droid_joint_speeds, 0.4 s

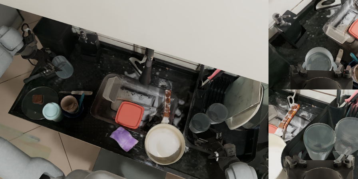R joints 33 -13 -77 124 72 -34 -15, 432 -292 111, 57 42 -71, 58 -81 -1, 89. L joints 86 39 -27 -76 -75 13 59, 496 481 206, 28 -32 -90, -77 -64 -1, 77. Camera 127 -51 1164, 35 13 -93, 34 -94 0

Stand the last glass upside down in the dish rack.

[-0.11, -0.46, 0.41, 0.08, 0.13, 0.21, -0.48, 0.00, -1.17, -0.29, 0.51, -0.91, 0.18, -0.16, -0.32, 0.44]
